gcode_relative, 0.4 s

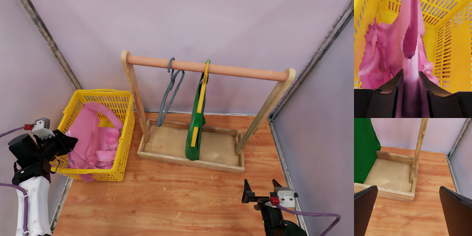R 243 -283 304, 100 0 -2, 0 -99 13, 89. L 403 459 267, 91 -2 -42, 13 -94 32, 21. Camera 50 -1 949, 58 2 -82, 4 -100 0

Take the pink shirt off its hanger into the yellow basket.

T2 G91 G1 X-0.1 Y-0.4 Z-1.1 A-0.2 B0.1 C0.1 S9.4
